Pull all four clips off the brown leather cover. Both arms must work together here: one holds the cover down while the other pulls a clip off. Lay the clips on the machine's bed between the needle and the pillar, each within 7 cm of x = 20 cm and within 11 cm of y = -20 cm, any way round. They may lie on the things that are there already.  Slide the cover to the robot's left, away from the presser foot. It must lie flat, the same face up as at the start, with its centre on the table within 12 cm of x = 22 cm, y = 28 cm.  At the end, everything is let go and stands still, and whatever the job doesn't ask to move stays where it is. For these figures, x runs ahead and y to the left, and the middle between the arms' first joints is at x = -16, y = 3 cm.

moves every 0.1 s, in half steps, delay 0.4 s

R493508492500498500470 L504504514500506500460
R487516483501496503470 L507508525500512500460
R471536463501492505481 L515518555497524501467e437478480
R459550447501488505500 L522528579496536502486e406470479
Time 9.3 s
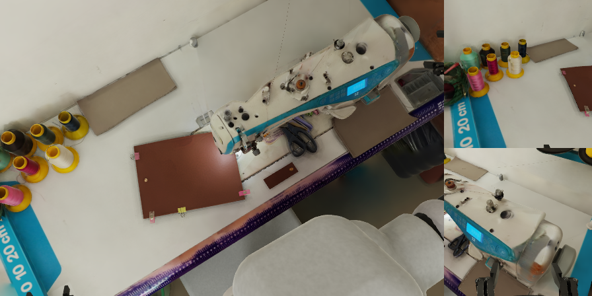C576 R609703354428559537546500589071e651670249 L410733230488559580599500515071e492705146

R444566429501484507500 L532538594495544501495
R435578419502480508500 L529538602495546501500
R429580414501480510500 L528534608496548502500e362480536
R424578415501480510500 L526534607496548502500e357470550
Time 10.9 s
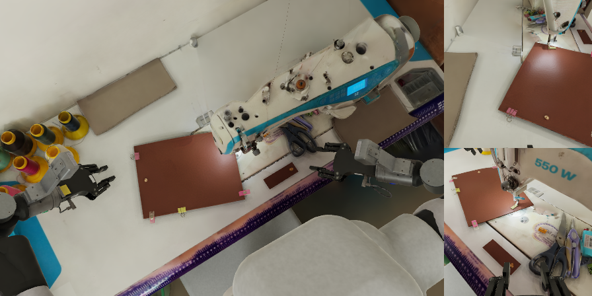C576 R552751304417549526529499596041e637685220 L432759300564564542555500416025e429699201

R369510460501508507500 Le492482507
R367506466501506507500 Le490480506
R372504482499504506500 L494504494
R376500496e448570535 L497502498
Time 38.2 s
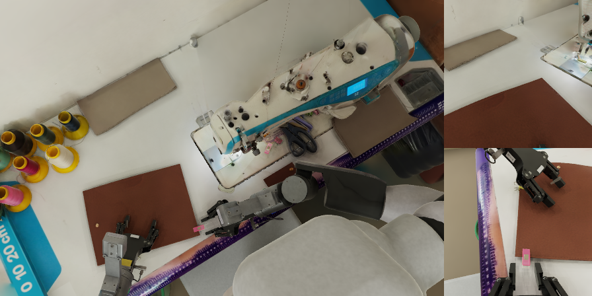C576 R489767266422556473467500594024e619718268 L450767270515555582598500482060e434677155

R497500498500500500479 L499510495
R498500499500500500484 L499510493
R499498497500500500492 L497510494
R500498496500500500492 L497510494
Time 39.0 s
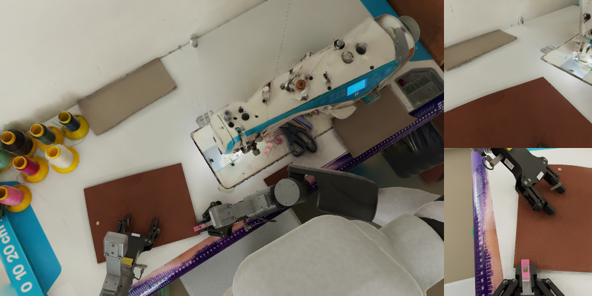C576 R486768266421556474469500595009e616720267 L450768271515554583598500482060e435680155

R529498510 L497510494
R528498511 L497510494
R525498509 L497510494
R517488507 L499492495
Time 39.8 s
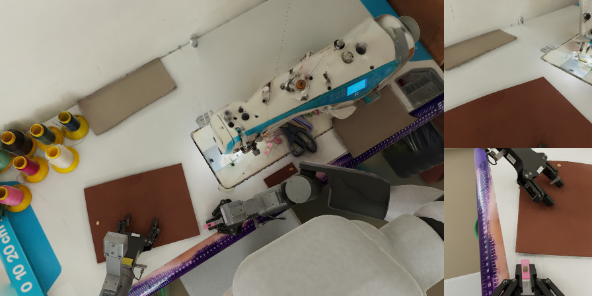C576 R492767267421556474468500595009e622716268 L450768271515555582598500482060e435679155

L502492504
L501492505
L501492505
L501494505
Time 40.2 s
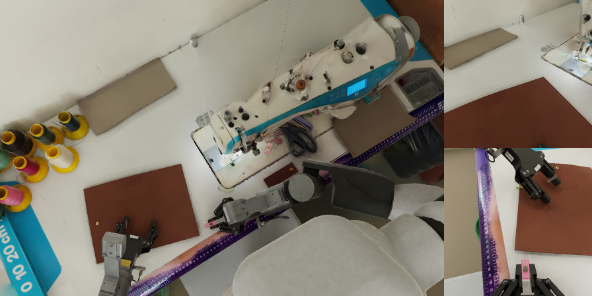C576 R493765267421556474468500595009e623715268 L450766269515556581598500482060e433675156

L501496503
hold
hold
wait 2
R510492503499504502492 L501490489500494500500
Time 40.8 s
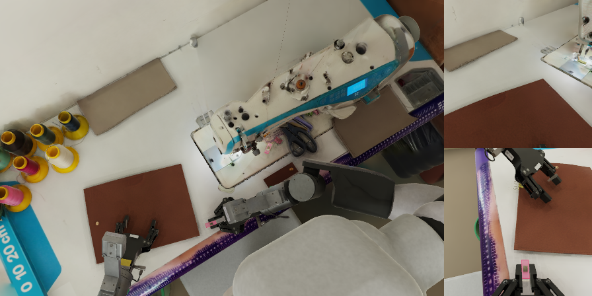C576 R493765268421556474468500595009e623715268 L450765270515556582598500482060e433675156

R518482508501510503492 L500482479503490499500
R536482534500524504492 L506482453504484500464
R549484555499536506492 L504486433504476500464
R562496572499542506492 L512498410505472499476
R567500580498544508492 L512506399505470499494
R570504588499546506492 L515520396505468496500
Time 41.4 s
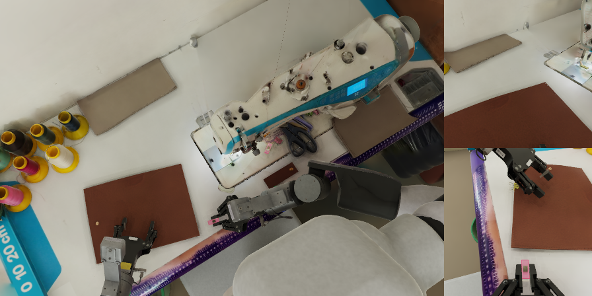C576 R495762270419554479475499597009e627712266 L449761268509553584599501489054e431671156

R567502589499548506492e520470433 L514524402506468497500
R556506587499550506492e501490425 L511528428504474498500
R548512585499552506492 L511528453501482498500
R534516582498554503492 L505514480501492498500
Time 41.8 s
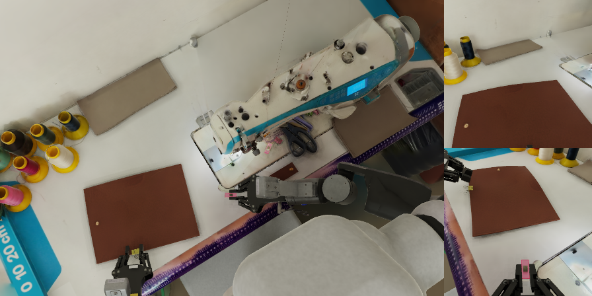C576 R507760287413549506506499600009e636704257 L449759251490547588599502511025e430664157

R525518581498558503492 L503508490
R510516563500546504492 L499504497e509502492
R499514543501532503492 L499502497e509502492
R493514528499516502492 L499504495
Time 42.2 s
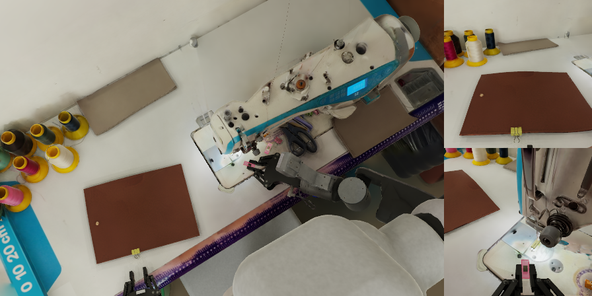C576 R518761306419545538542499591009e636702244 L451763240477544587597500526025e436669150

R487514518 L500504496
R488514514
R485512510
R491508504500500500514
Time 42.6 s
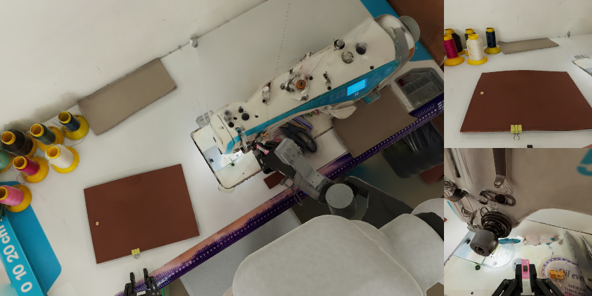C576 R521764318433544559566499575009e628708235 L451763239477544587597500526025e437670149

R495504501500500500511
R496502500500500500508
hold
hold
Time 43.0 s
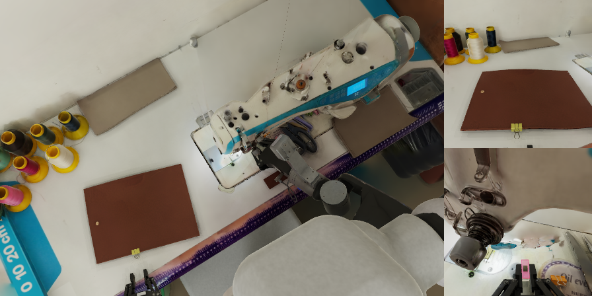C576 R519767321434544560567500574010e625711236 L451764239476544587596500526025e438670149

hold
hold
hold
hold
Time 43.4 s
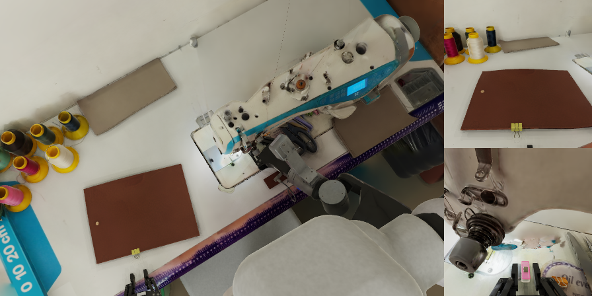C576 R518767321434544560567500574019e625711237 L451764239476544587596500526025e438670149

R508494493500496500500
R515486486500492500500
R528474470500484500500
R537468459500478500500
R519476439501472498540
R493484423501468498540
R468492410500466500528
R451500403500464500509
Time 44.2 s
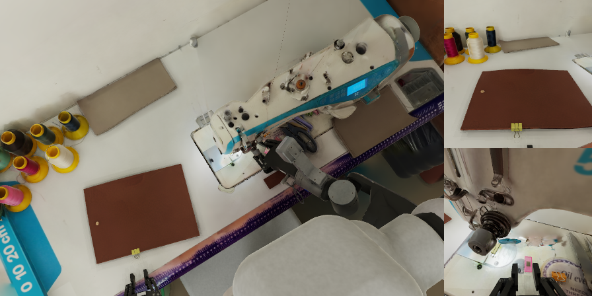C576 R521763317428543554561501579019e630706237 L451764239476544587596500526025e438670149

R433502407500462500500
R422498414499462502500
R410498435498470499500
R399500454500478496500e437568510
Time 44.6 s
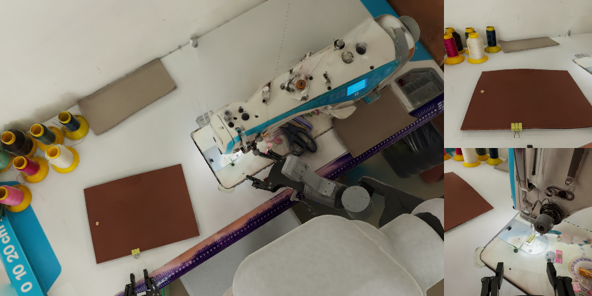C576 R518761301418544537541500591059e637700241 L451764239476544587596500526025e438670149

R390494472501486498500e418574502
R387494480498492499500
R386494481499492497500
R385492480500492496500
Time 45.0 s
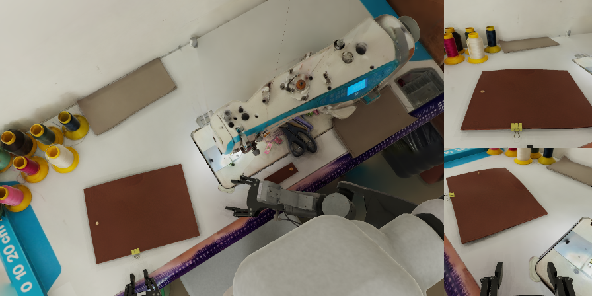C576 R502762284413546516518500598060e632707246 L451764239476544587596500526025e438670149

R384492482500492496500
R384492482499490497500
R394494497499492493500
R403496509499496490500
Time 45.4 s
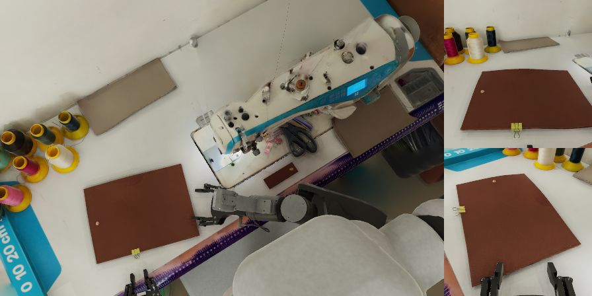C576 R481763279414551510511500599060e614721248 L451764239476544587596500526025e438670149

R429492515501498494500
R455494511500500496500
R481498505
R493496501e495500513
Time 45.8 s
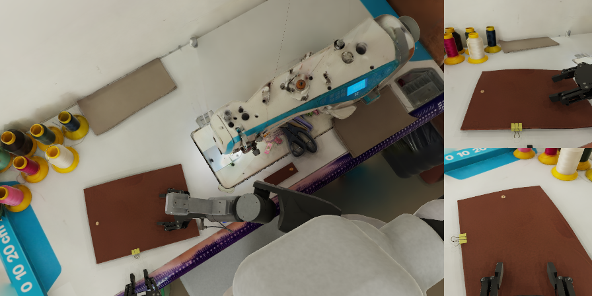C576 R460764277417556505506501600060e593728252 L451764239476544587596500526025e438670149

Re503500511
R501502503
hold
hold
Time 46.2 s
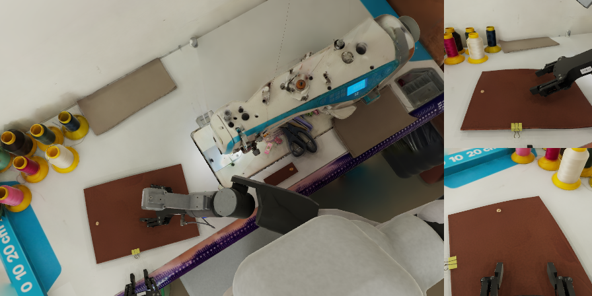C576 R452763278419558505506501600060e583730255 L451764239476544587596500526025e438670149

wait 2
R502510501 L499504511
R502520501 L495510520
R502524501 L486514536
R502522501 L483518546
R503518499e506500517 L486510540
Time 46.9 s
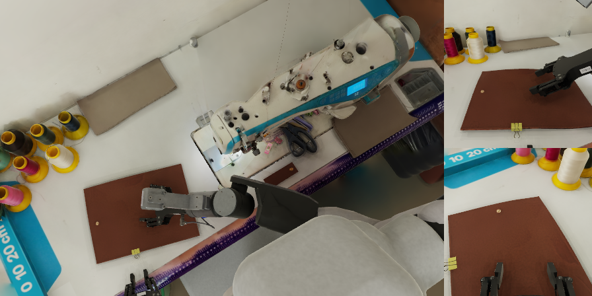C576 R451763279419559505506500600060e583730257 L451764239476544587596500526025e438670149

R503516499e506500522 L489504528
R504516500 L494504519
R504514500 L496504516
R504514500 L496502511500498500490
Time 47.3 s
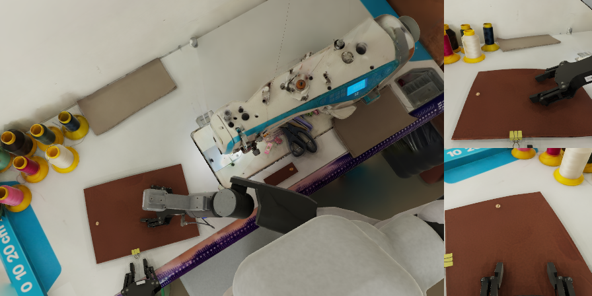C576 R451767279419558504506501600060e584730257 L449767246477545586597500526025e441675147

R507514499 L496500507500498500490
R507514499 L498498503500500500479
R507514499e505500512 L501498503502500501483
R507514499e505500512 L501498503502500501493
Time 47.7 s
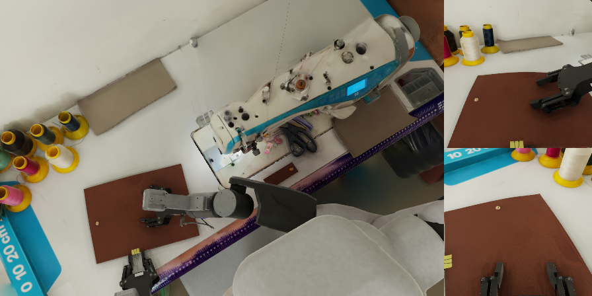C576 R451767279418557505506500600060e584730259 L448768249476544587596500526023e442678147

R507514499 L502498501501500498494
R507514499 L502498501501500498494
R507514499
R507514499 L503498495
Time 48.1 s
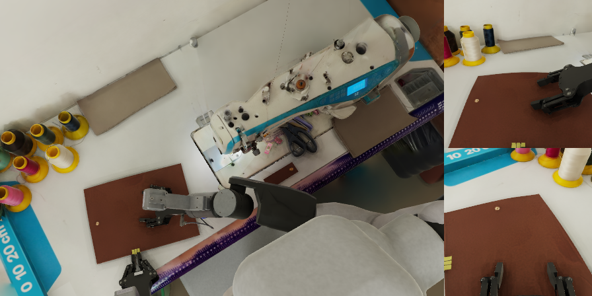C576 R451767279418557505506500600060e584730260 L448768250476544586596501527008e442678147

R507514499 L504498489
R507514499 L507498476
R507514499 L510500471
R507514499 L509498473
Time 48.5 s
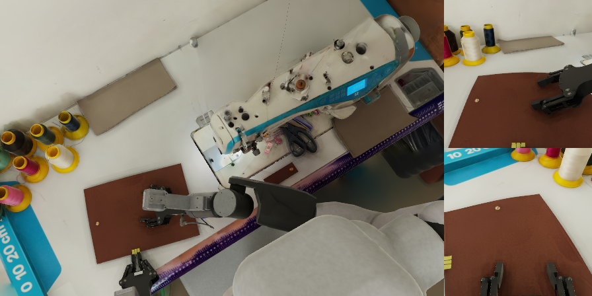C576 R451767279418557505506500600060e584730261 L448768250476544586596500527008e442679147

R507514499e504498516 L508500474
R507496499e505498519 L505490482
R507480499 L502482488
R503482499 L501486494
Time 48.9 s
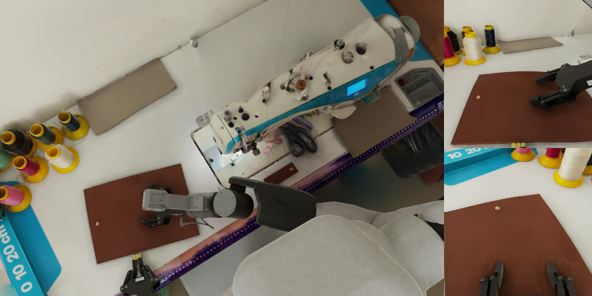C576 R451767279418557505506500600060e584730261 L449767246476543587596500527008e442676147

R496484500 L502496497e503494495
R496492500 Le507500492
R496492500
R496492500
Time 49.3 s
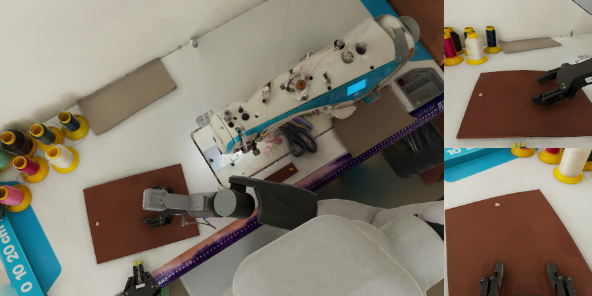C576 R452766279420559504506500600060e585729263 L450765243476544587596500527008e440673148

R496492500
R498494499
R498496499
hold
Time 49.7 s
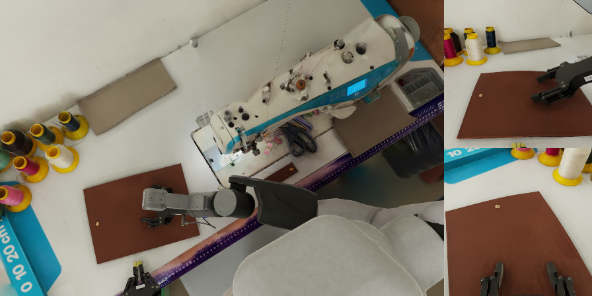C576 R452766279420559504506500600060e585729263 L450765243476544587596500527008e440672147

hold
hold
R508490498 L500488500500504500494
R515482495501502503500 L500476500500506500494
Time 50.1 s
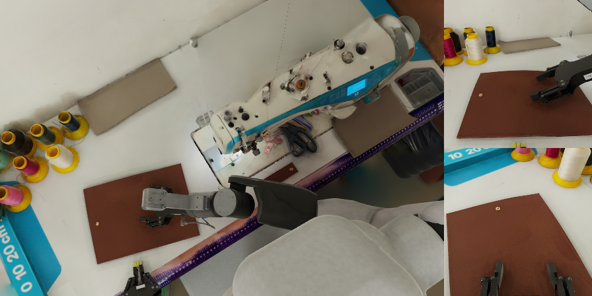C576 R452765279419559505506500600060e585729263 L450765242476544587596500527008e440672147

R549488498501504505500 L520472518502514501494
R580498504501506507500 L540476534502522501494
R612508513501510507500 L563484559502528501494
R627506515501510507500 L581492576502530501494
R637510514501510507500 L587492586505530499494
R636508515501510507500 L587490589505530499494
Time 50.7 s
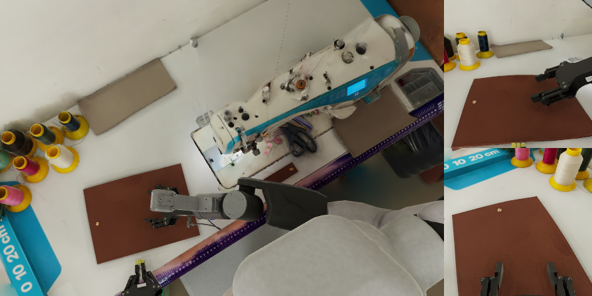C576 R455761278417556506507500600060e590729262 L452761244481544588598500522008e437669149

R636510515500510504500 L585490590504530500494e549580495
R636508520501510505500e604408474 L588490592505530499494e551588508
R636508524501508503500e594402484 L584490591505528499494
R635510526 L586492591504530500494
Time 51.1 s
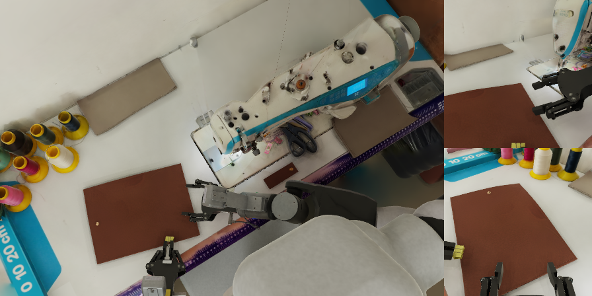C576 R481760282413548513515500599060e617719257 L471760259504544590600500496008e441678148

R630506535 L585496590506526501494
R627506540 L581498588507522499494
R626506542500500496500e545400519 L579504584505512499494e560584560
R628508543e534408510 L573508583e572578559
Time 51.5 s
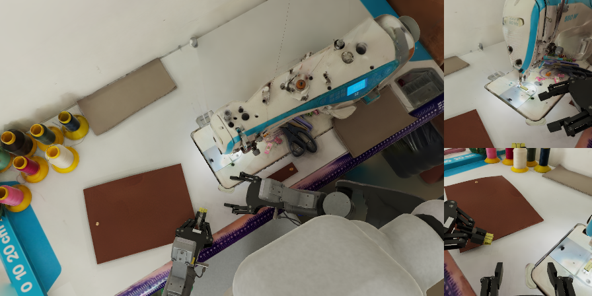C576 R507759288411542520522500598060e638701255 L490760276526543587596499472008e450695151

R613508539 L574510577503498495494
R599508533 L571510573
R569506521 L552512557503500499494
R546506512e504486477 L535510543
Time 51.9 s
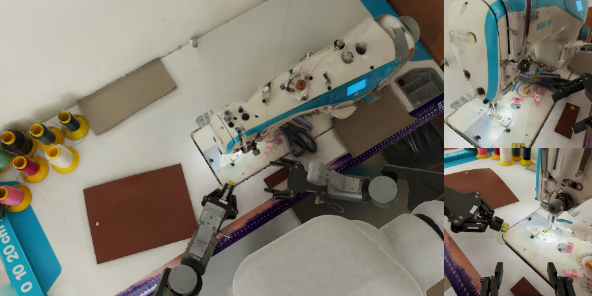C576 R532758297411541520522500597060e649682260 L507761293536540584592501460008e459712163

R520504505e500502472 L518512529
R510504506 L515510522
R503502502 L510514519
L509514521
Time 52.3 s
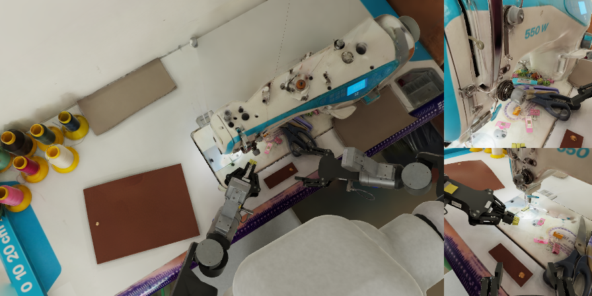C576 R548758303412543520522500598060e652671260 L519763306537538585592500461008e470722174

Re497508480 L507512520
Re498510476 L508510518
R501500505 L504506509503500499514
L502502504503500499513
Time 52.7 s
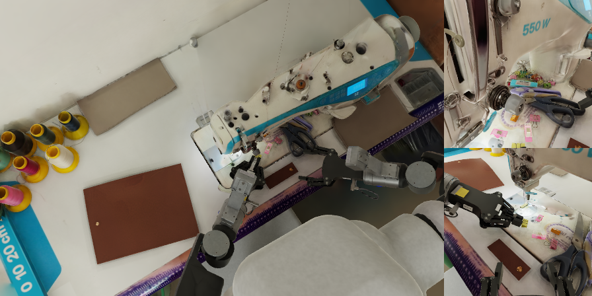C576 R550758304412543520522500598060e652671257 L522766310536538585592500461008e473724179

L500504500500502500509
Re499506486
Re499506486 Le508500498
Le509500496
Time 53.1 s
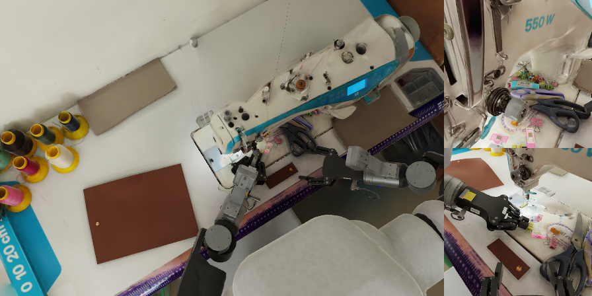C576 R550758304412544520522500597060e651672255 L523767313536537585592500461014e474726181

hold
hold
hold
hold
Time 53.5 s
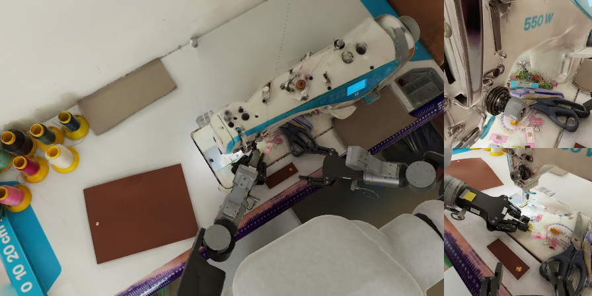C576 R550758304412544520522500597060e651673254 L523767313537537585592500460019e474726181

hold
hold
hold
hold
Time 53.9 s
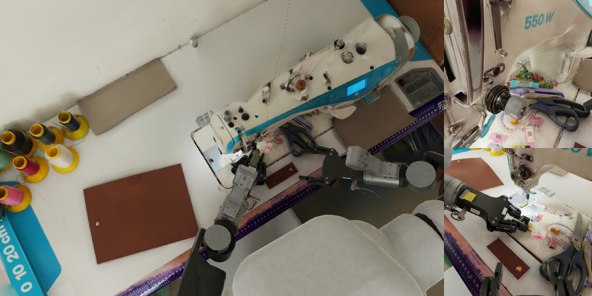C576 R550758304412544520522500598060e651673254 L523767313537537585592500460019e475726181

L497492489
L493484480
L484476459496500502540
L478470446496498502540
L478466430497498501538
L482470418495500501519
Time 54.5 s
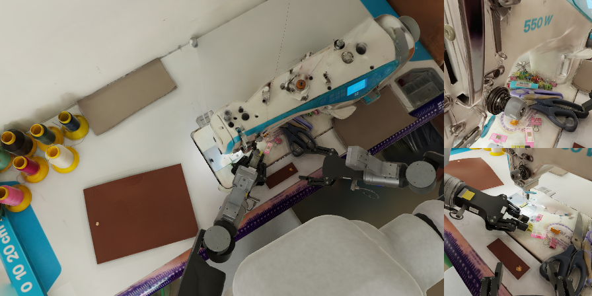C576 R550758304412544520522500598060e651673253 L523766312537537585592500460019e474725179

L487480435496502502508
L492486458
L495494481e502488480
L499498495e508496491
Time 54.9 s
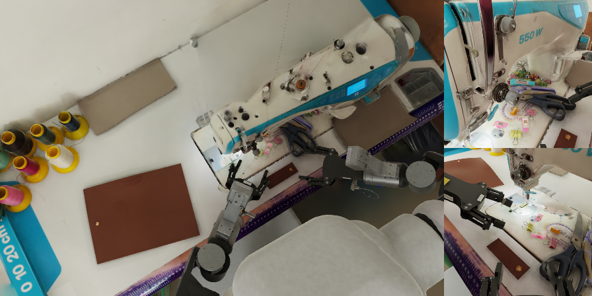C576 R550758304412544520522500598060e651673253 L519760300536539585592500461065e470720170

hold
hold
hold
hold
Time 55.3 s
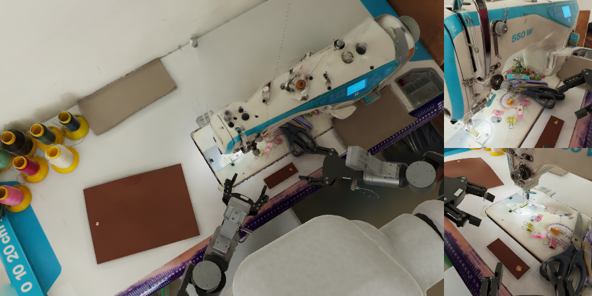C576 R550758304412544520522500598060e651673253 L517758293537541584592500460069e467716162

hold
hold
hold
hold
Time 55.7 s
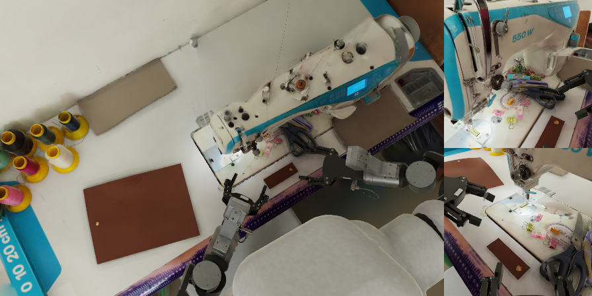C576 R550758304412544520522500598060e651673253 L517758293536540584592500460069e468716162

hold
hold
hold
hold
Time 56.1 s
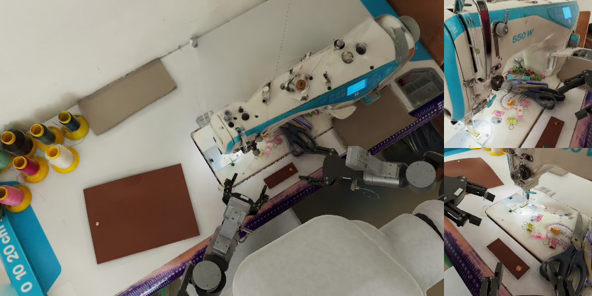C576 R550758304412544520522500598060e651673253 L517758293536540584592500460069e468716162

hold
hold
hold
hold
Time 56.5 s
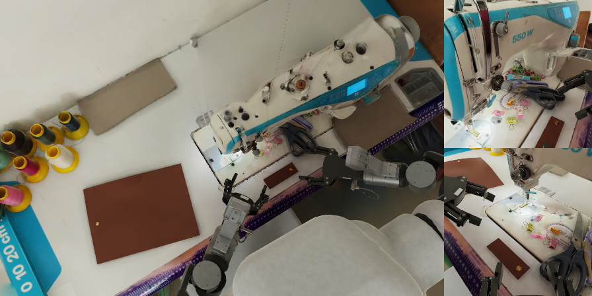C576 R550758304412544520522500598060e651673253 L517758293536540584592500460069e468716162

done
